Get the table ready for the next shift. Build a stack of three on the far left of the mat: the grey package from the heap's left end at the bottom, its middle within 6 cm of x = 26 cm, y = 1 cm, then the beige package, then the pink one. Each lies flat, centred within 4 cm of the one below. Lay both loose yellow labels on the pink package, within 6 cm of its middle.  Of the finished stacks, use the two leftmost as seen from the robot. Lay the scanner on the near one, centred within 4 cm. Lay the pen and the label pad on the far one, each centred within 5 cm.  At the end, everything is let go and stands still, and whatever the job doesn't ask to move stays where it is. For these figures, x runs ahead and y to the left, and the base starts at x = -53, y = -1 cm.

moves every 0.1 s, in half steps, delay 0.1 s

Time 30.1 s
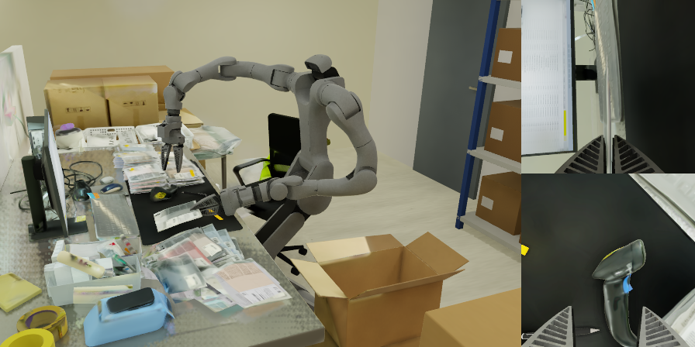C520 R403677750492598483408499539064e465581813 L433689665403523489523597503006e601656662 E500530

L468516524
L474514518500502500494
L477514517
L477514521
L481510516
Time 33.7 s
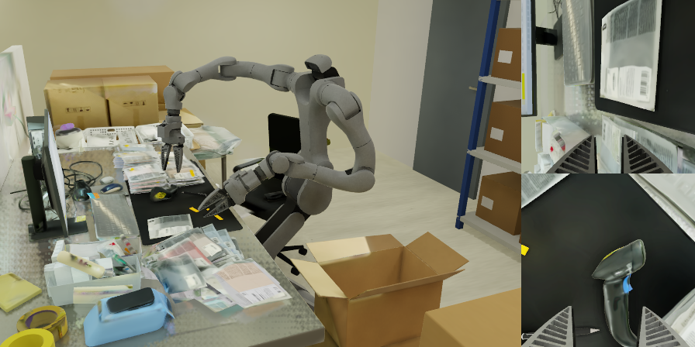C520 R403677750492598483408499539064e465581813 L448683649417551476548586518024e602656664 E500530

L525496445506488496500
L527494433508486496500
L516496461505492498500
L516496461505490498500
L520494446506486496500
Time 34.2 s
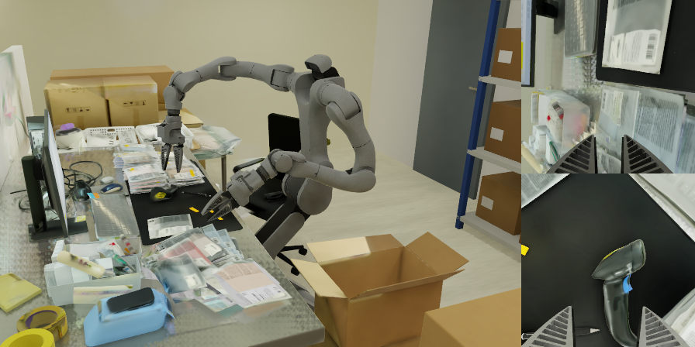C520 R403677750492598483408499539064e465581813 L453683636421554470548584526024e602656663 E500530

L523490432506484496500
L513492460504492500500e499496485
L515492461504492500500e500496483
L521492444505488498500
L523492438505486498500
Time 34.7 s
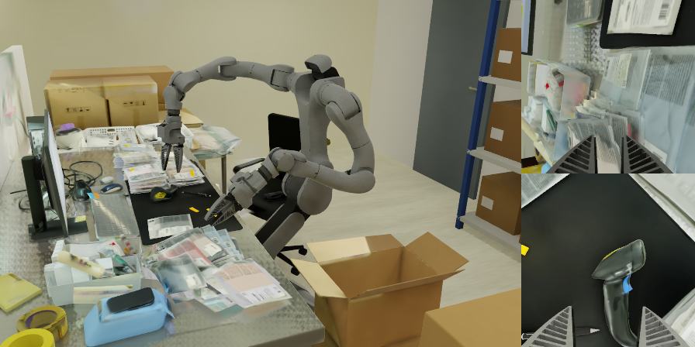C520 R403677750492598483408499539064e465581813 L458681622427558464547581534024e601656661 E500530

L513494460505492498500
L511494470505494498500
L512494468503494499500
L511496470503494499500
L508498477503494499500
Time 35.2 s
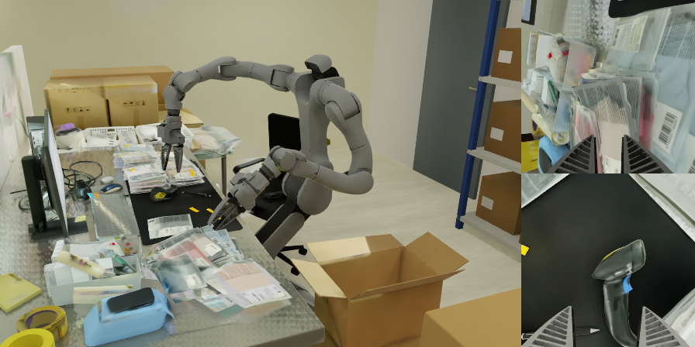C520 R403677750492598483408499539064e465581813 L462680612430559460545580540024e600656659 E500530

L507498481
L506500483503496499500e499494480
L507502488e498494478
L503500491503498499500
L506500489
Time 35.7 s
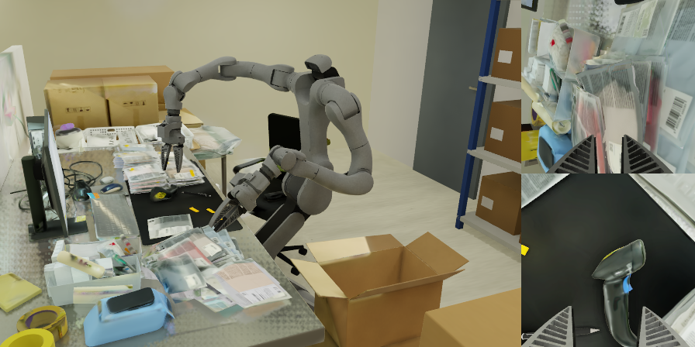C520 R403677750492598483408499539064e465581813 L463679608432560458544579542024e599655656 E500530

L506500489503498499500
L505502491
L501502496
hold
L501504503
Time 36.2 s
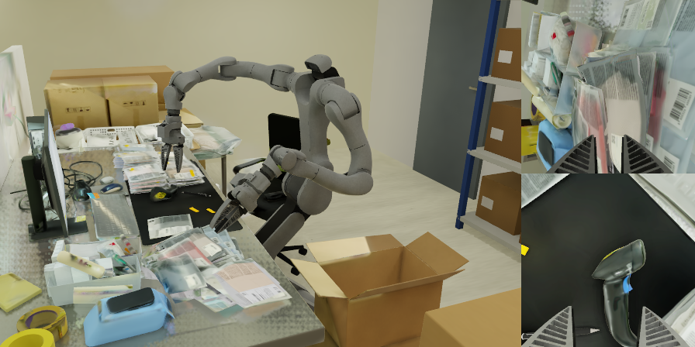C520 R403677750492598483408499539064e465581813 L464679605433561458544579543024e599655655 E500530

L501504503
L501502503e500496489
hold
hold
L500502504
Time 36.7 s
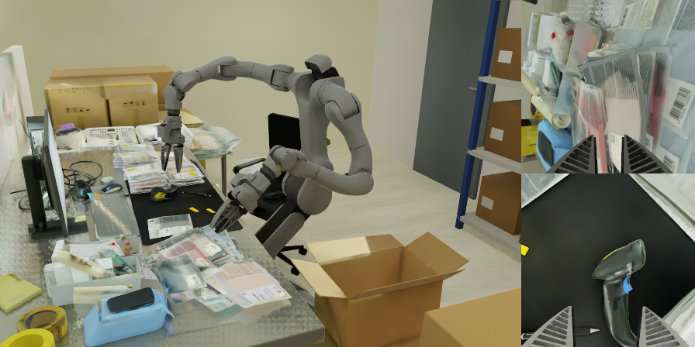C520 R403677750492598483408499539064e465581813 L464679605433561458544579543024e599655654 E500530

L500502504
hold
hold
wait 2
L477508483
L453518466
